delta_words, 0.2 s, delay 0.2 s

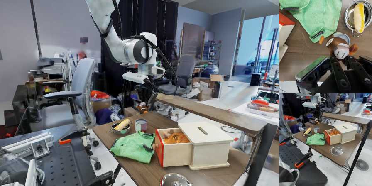R 30 244 681, -3 100 2, -67 -3 74, 17. Camera 387, 0 24 97, 100 0 0

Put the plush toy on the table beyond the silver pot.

R left 13 down 14 away 54 tipnear 1 cw 1 tipright 1 close 17
